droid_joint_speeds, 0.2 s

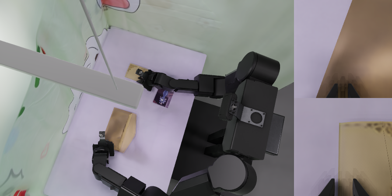R joints -9 3 16 -92 -3 -19 54, 479 -153 17, 72 -3 -70, -5 -100 -1, 18. L joints 50 -33 -54 50 36 -58 -31, 534 224 24, 20 -51 -84, -94 -34 -1, 10. Camera 299 258 1334, 8 -24 -97, -95 -32 0

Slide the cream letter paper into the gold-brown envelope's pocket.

[-0.01, 0.01, -0.01, -0.06, 0.00, 0.00, 0.07, 0.60, 0.00, -0.01, 0.00, 0.00, 0.00, 0.00, 0.01, 0.91]
